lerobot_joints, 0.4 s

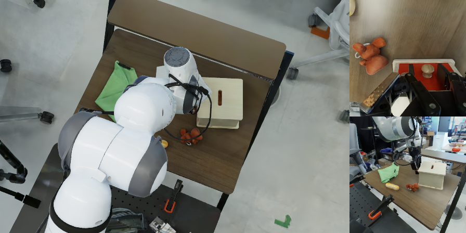R joints 0 44 -3 -106 -19 152 83, 640 -40 71, 4 -17 -99, 93 38 -2, 46. Camera 173 -187 1412, 28 13 -95, 43 -90 0
{"j1.pos": 0.4, "j2.pos": 44.3, "j3.pos": -2.8, "j4.pos": -105.7, "j5.pos": -19.3, "j6.pos": 152.2, "j7.pos": 83.5, "grip.pos": 52}

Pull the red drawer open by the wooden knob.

{"j1.pos": 0.1, "j2.pos": 46.6, "j3.pos": -3.0, "j4.pos": -104.6, "j5.pos": -19.5, "j6.pos": 155.1, "j7.pos": 83.4, "grip.pos": 52}
